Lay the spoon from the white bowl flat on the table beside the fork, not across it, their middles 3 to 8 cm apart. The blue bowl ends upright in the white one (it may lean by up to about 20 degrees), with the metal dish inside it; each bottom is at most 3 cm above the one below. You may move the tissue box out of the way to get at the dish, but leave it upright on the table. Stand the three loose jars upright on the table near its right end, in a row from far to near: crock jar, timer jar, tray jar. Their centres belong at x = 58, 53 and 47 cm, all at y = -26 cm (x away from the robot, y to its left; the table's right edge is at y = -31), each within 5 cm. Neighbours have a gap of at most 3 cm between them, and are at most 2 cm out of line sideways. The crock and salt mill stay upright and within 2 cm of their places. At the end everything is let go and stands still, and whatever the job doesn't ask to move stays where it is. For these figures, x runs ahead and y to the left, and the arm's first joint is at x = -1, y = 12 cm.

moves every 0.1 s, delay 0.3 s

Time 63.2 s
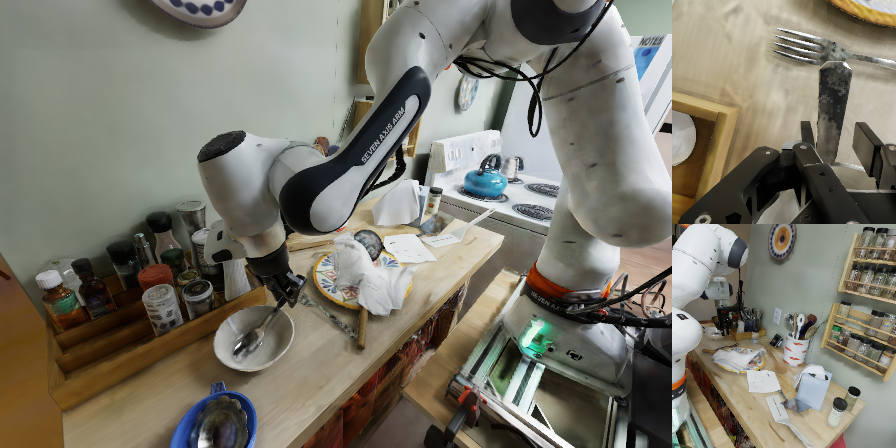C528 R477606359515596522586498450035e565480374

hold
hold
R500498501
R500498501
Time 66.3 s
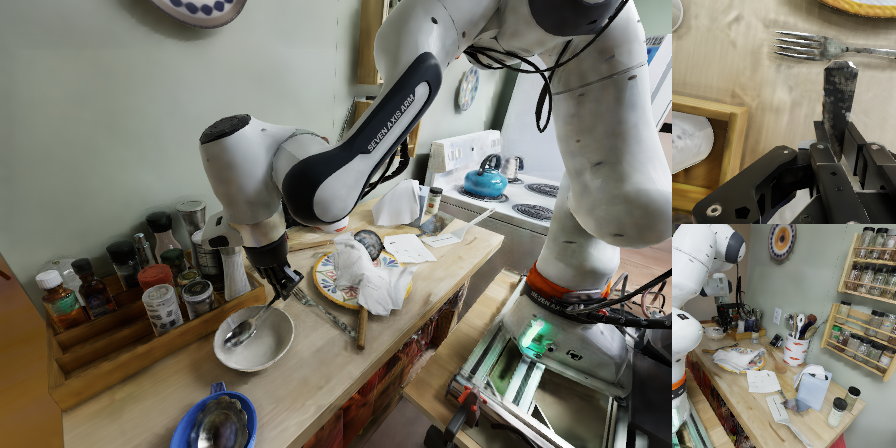C528 R476599358512597521578504438017e569476372

R545487490498546511490
R551498488498546512490
R546512489498546512490
R539520492498545512490
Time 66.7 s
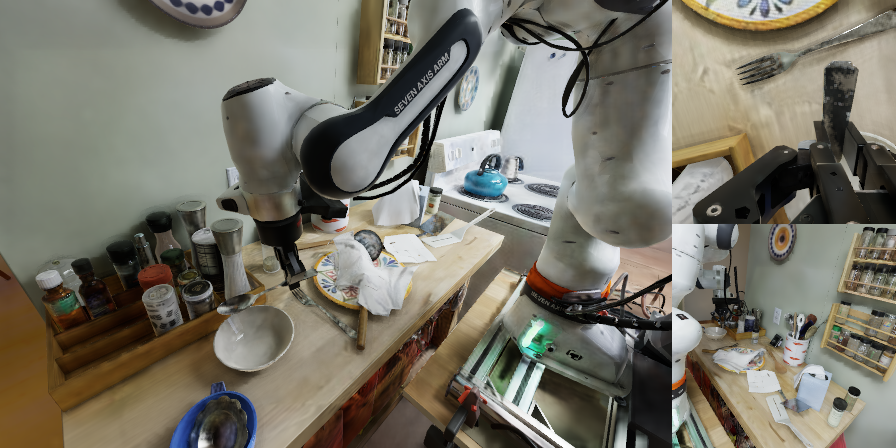C528 R484589354508599513536509407017e582467367

R528526493498545512490
R519529492498545511490
R511531490497543511490
R505532490498540510490
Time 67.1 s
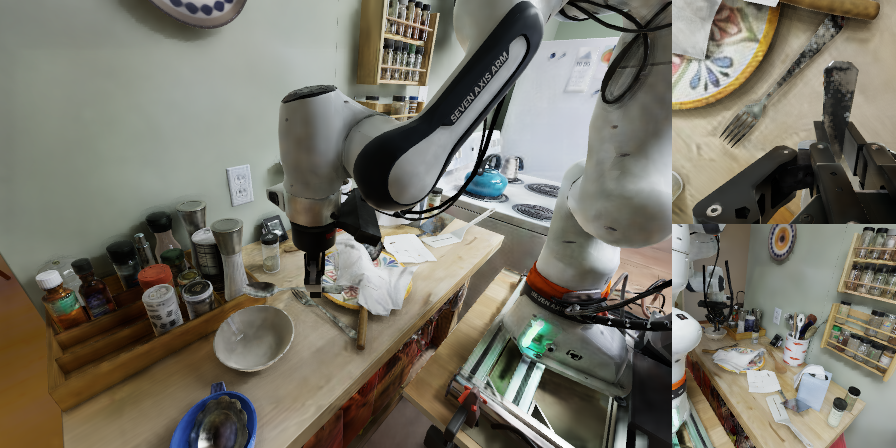C528 R496594351500600509490509401017e592463362

R501532489498535509490
R498533487498531507490
R497526488497520504490
R495518490498511501490
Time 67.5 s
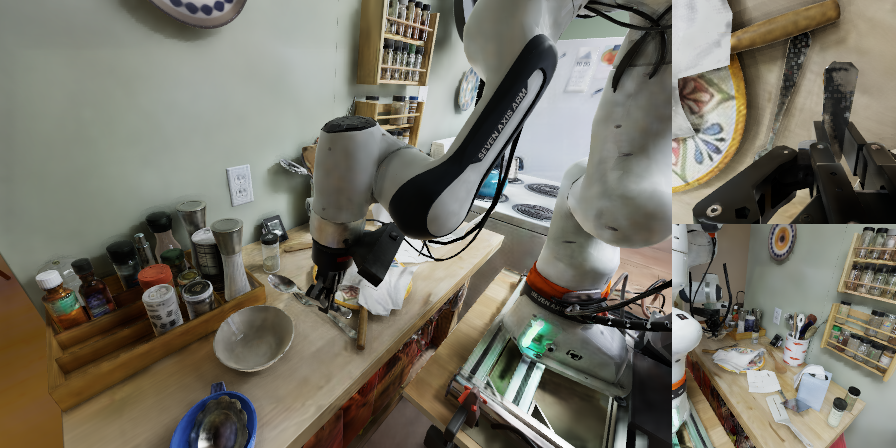C528 R499602350492599509452504412017e592462362

R494510493498505500490
R494506494
R493504495
R494505495
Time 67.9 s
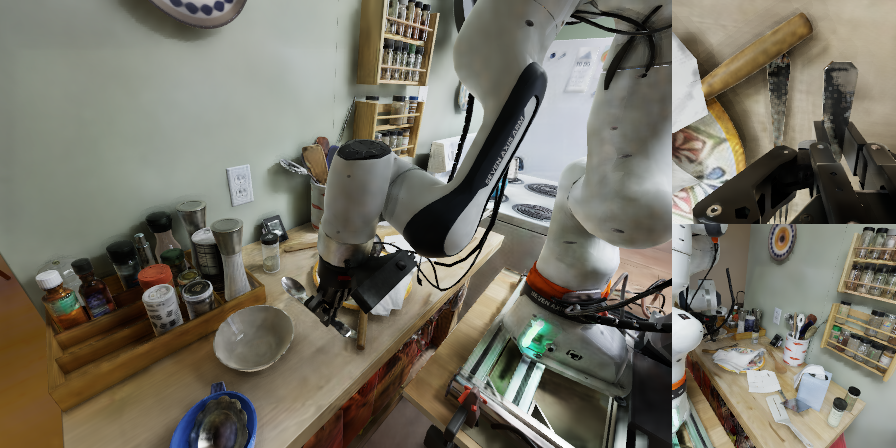C528 R500608349489599509435500424017e589464363

R494504495
R494504496
R496503498
R498501500
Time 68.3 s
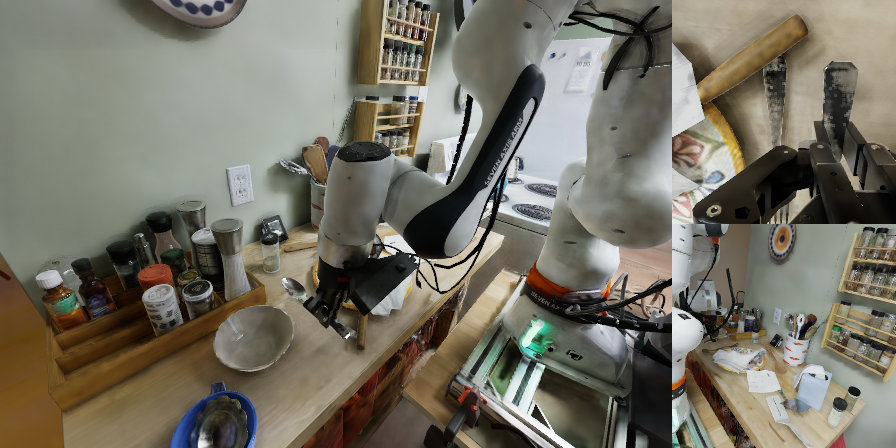C528 R500608348489599509434499425017e588464363

R499500501
hold
R501499502
R502499502
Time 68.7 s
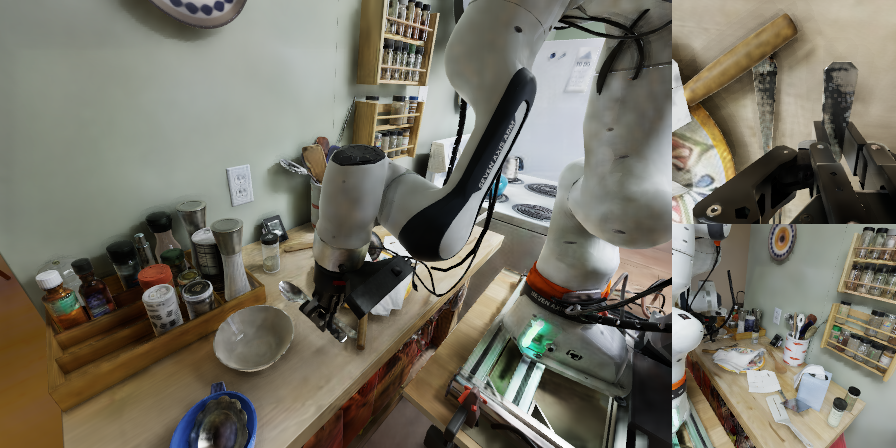C528 R498609347489599508434498425017e586465364

R502499502
R502499501
R502499501
R502499501
R501498501
R501498501
R501498500
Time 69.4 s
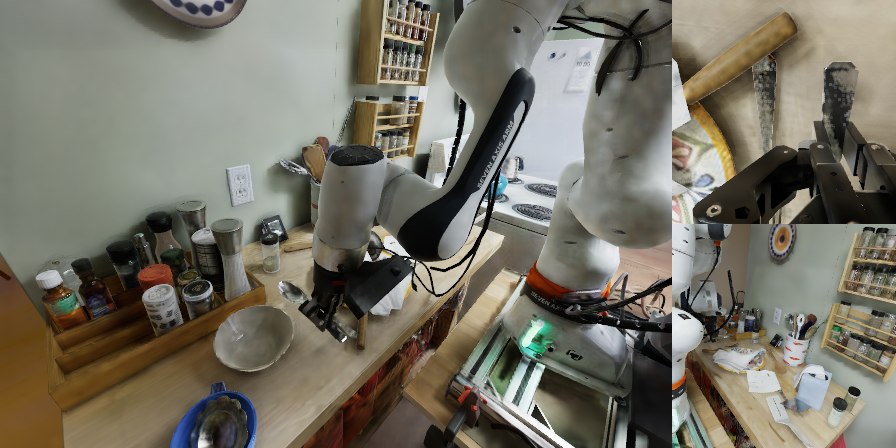C528 R498609347489599508434499425017e586465364

R501498500
R500508500
R500518500501499500490
R500523500
R500527498
R498526495
R495524494496500500490
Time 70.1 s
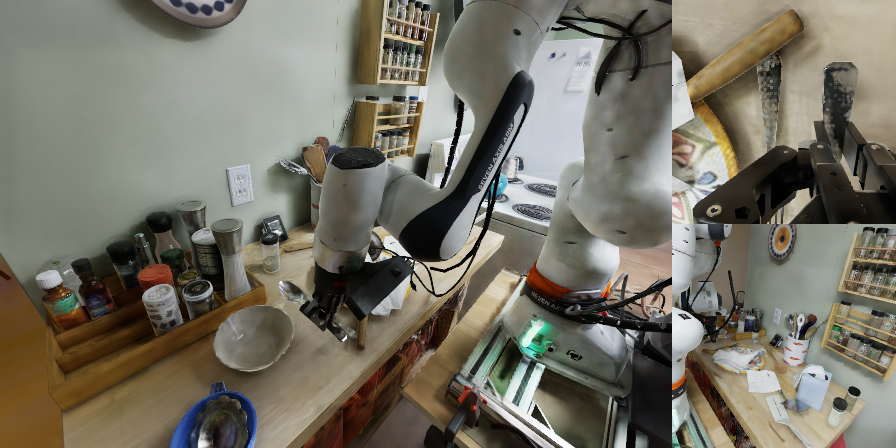C528 R499611348489599511435501424017e584466365

R494518493496500501490
R494513493496500501490
R494509492497501501490
R495507492497501502490
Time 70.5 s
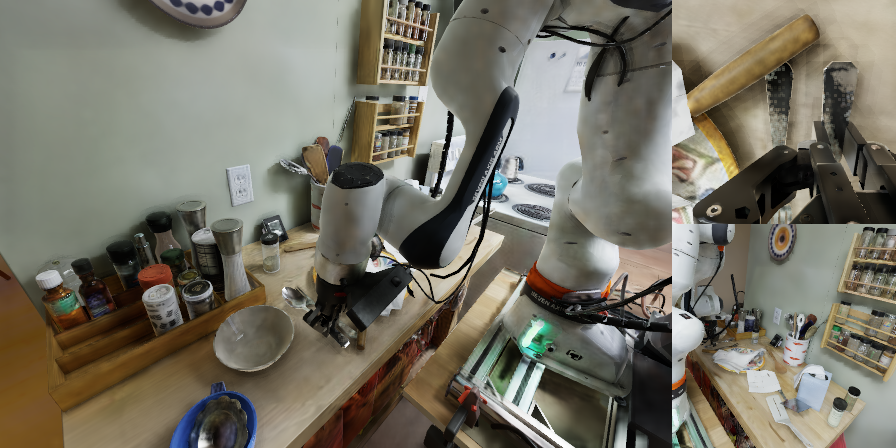C528 R500616349491599512435503424017e581467366

R496507493497500502490
R497507494497500501490
R498506495497500501490
R498505496
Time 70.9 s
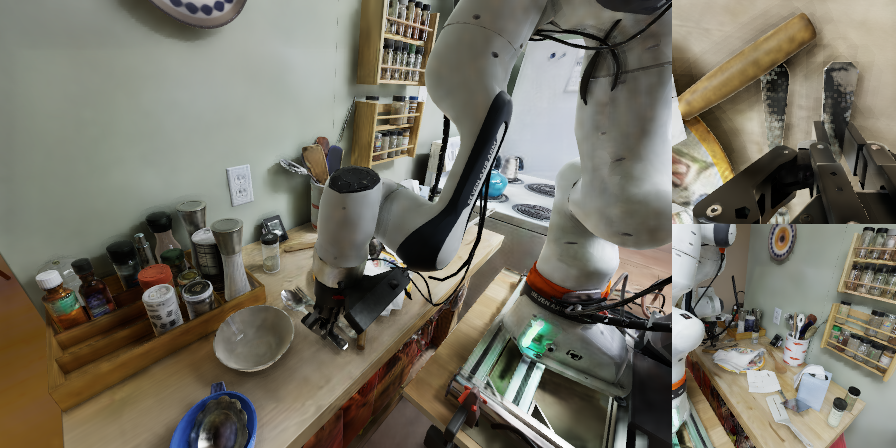C528 R499617349491599511435503424017e579468367

R498503498
hold
hold
hold
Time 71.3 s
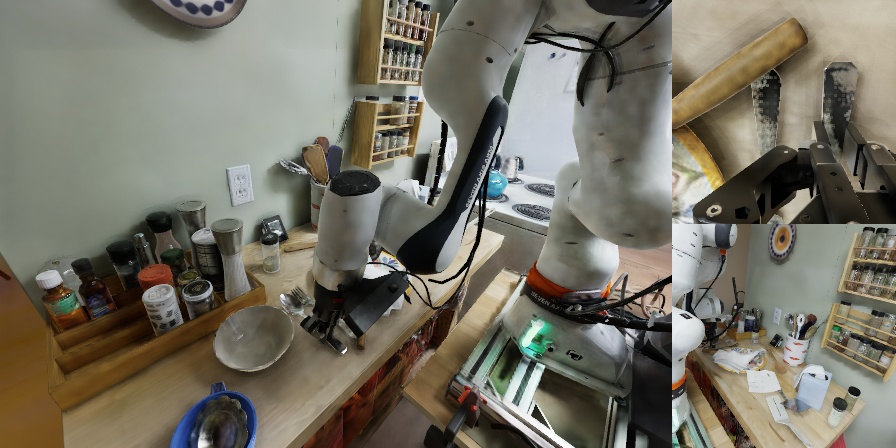C528 R499619347490599509435500424017e578469367

hold
R501499500500500500515
R501499500500500500515
R501499500500500500515
R501499500500500500508
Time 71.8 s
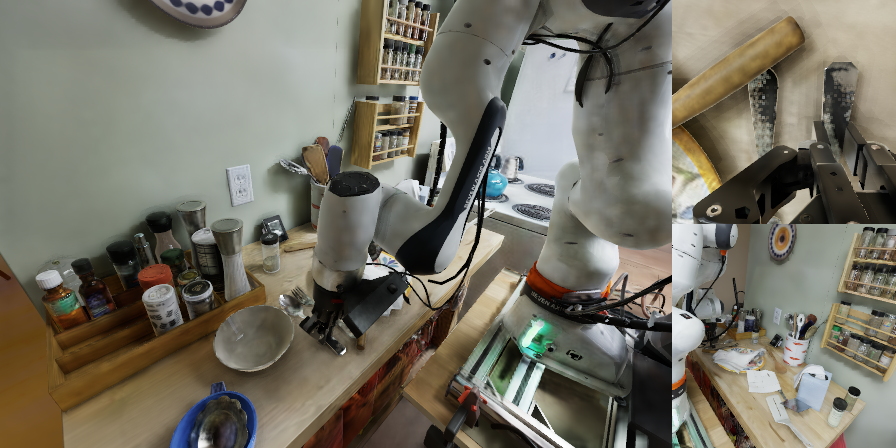C528 R498619347490599509435500424017e577469367

hold
hold
hold
hold
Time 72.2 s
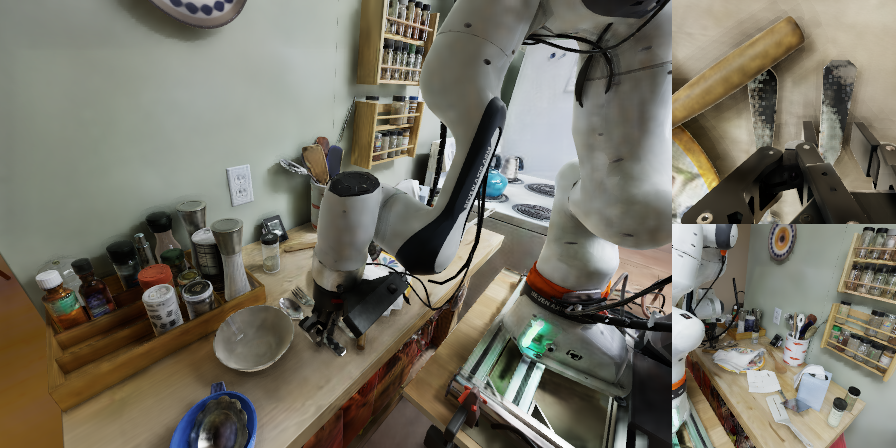C528 R498619347490599508435500424032e578469367

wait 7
R501489500
R501479500
R504467494
R510459491
R515457482500500498494
R517458473499500498494
R505461461496500498495
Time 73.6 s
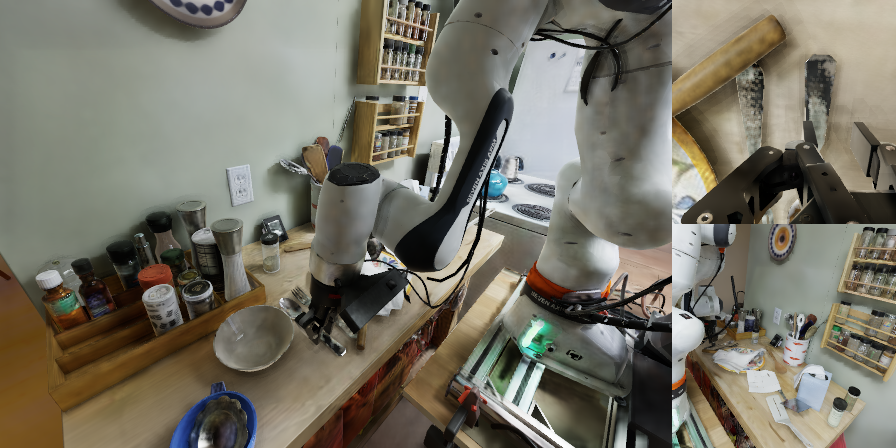C528 R497613344488599506434497425032e582467365

R492464453495500498500
R475470449493501497500
R461474446491501497500
R450481447491501496500
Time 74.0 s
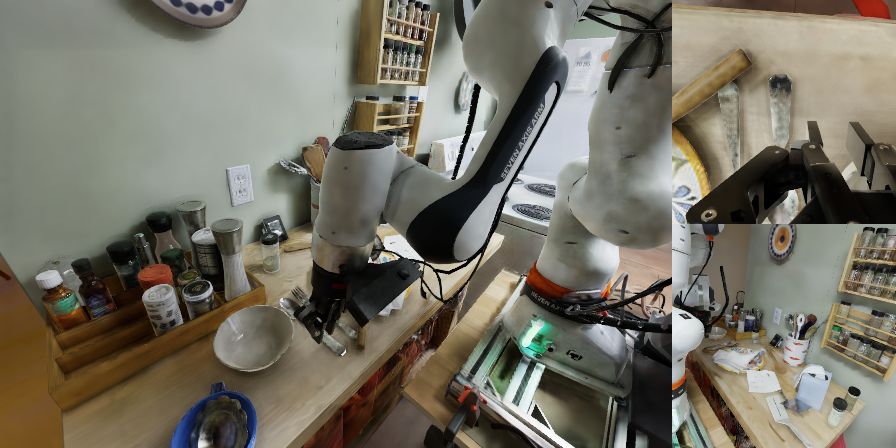C528 R497601333487599502432493427026e590463360

R445489447492501496500
R444496449493502495500
R443501452494502495500
R451504463496502495500
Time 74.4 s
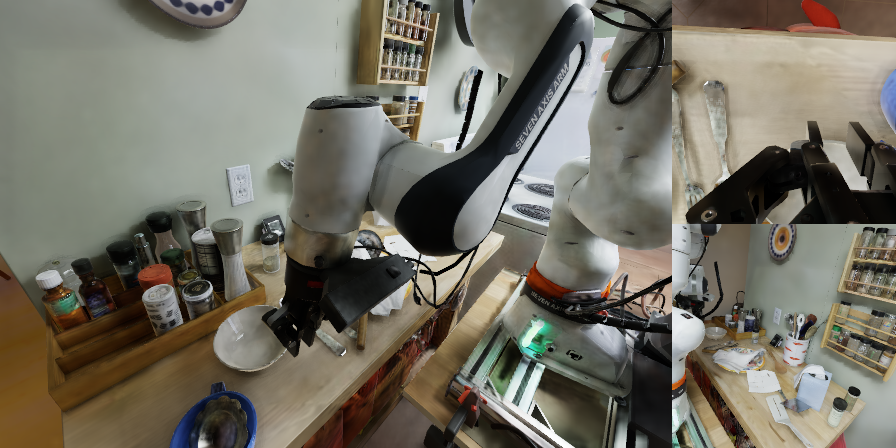C528 R488592319486599497432488427026e588464359

R458506473498501495500
R471508486499501496500
R482508494500501496500
R490508500501501497500
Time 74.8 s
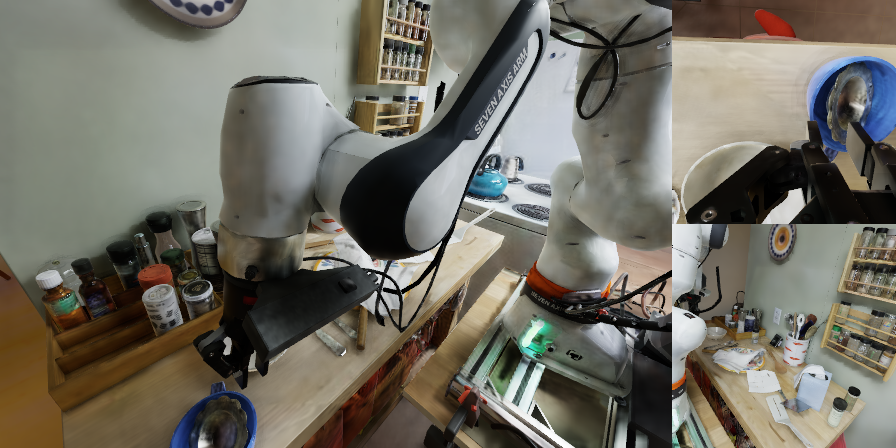C528 R473589304487599490432484429026e576470360

R494506503502501497500
R496505503502501497500
R496505503502501497500
R496505502
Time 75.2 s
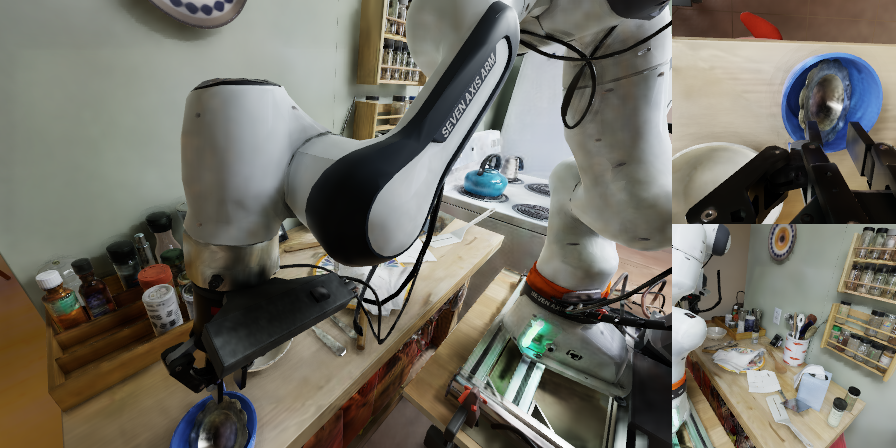C528 R469590302488599488431483429026e571473360

R497504501
R498503500
hold
hold
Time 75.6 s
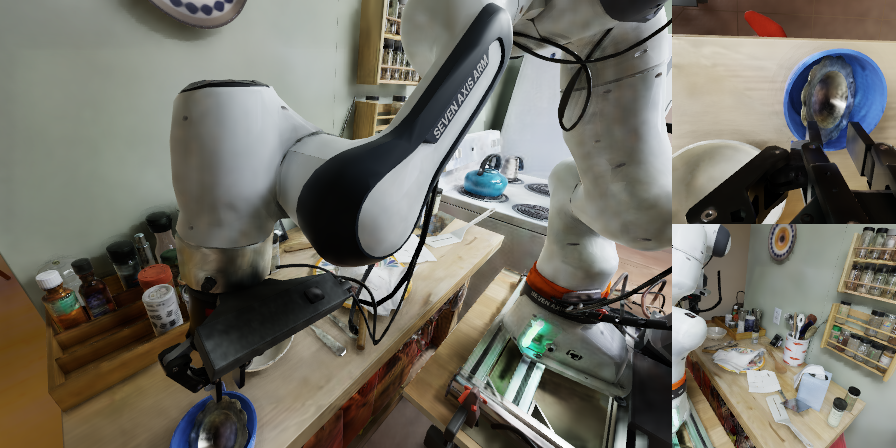C528 R468591303490599490430486430026e570474360

hold
R501499501
R502499501
R502499501
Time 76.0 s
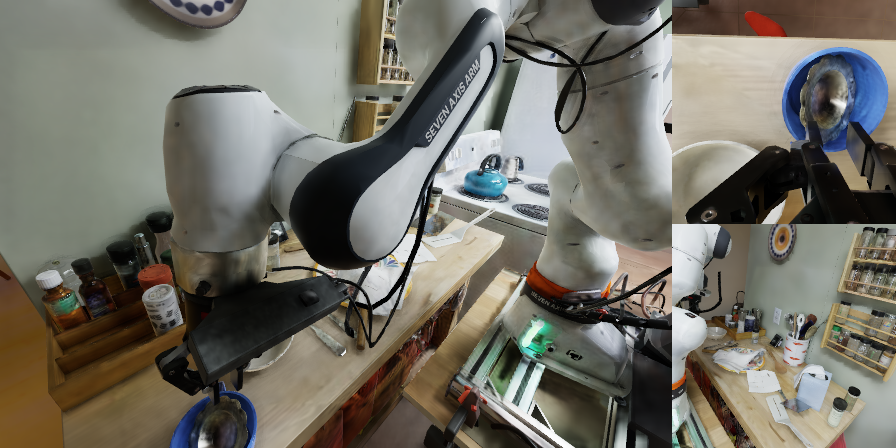C528 R468591303490599490430486430026e569475360

R502499501
R502499501
R502499501
R502499501
R505508504
R508517506
R510524508
R510528507
R506525504
R504522501498500502500
R502520500498500503500
R501518499498500503500
